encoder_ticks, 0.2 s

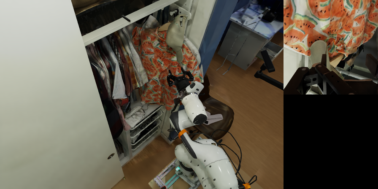R joints -29 -73 7 -167 -6 182 8, 365 -137 633, 89 -46 -5, 45 89 -9, 71. Camera -71 483 1409, 45 -37 -81, -64 -77 0
1717,1223,2130,152,1975,4115,2139,71

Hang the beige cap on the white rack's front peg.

1732,1150,2123,131,1970,4038,2123,70
